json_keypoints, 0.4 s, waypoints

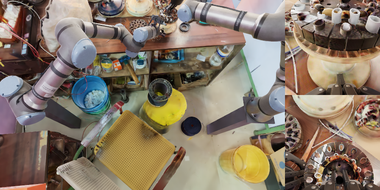R 576 -122 143, 19 19 -96, 72 -70 0, 14. L 530 -88 25, 64 -46 -61, -58 -81 1, 1. Camera -317 20 1063, 33 0 -94, 4 -100 1
{"right": {"points": [553.6, -145.7, 258.9, 563.5, -110.5, 143.3, 588.1, -134.4, 143.2]}, "left": {"points": [452.9, -33.0, 99.0, 523.8, -96.9, 25.5, 535.9, -80.0, 25.4]}}

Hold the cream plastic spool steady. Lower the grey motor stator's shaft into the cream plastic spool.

{"right": {"points": [554.5, -144.5, 258.8, 559.4, -104.1, 143.3, 594.1, -138.0, 143.1]}, "left": {"points": [452.0, -33.1, 97.2, 523.0, -96.7, 23.6, 534.7, -80.2, 23.5]}}
